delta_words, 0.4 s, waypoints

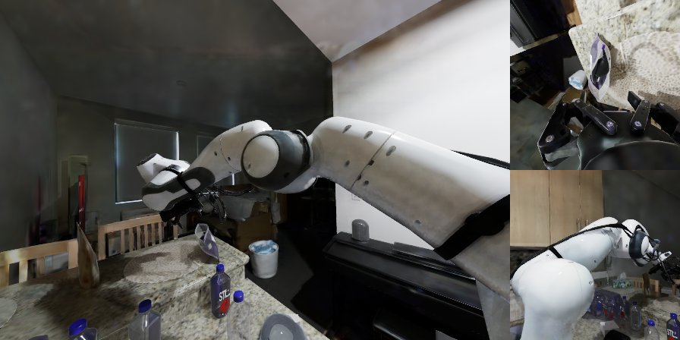R -293 221 737, 20 78 59, -82 47 -34, 88. Camera 535, 0 -1 100, 100 2 0

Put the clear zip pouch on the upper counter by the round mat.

R right 5 up 3 near 5 tipnear 1 cw 1 tipright 1 open 1
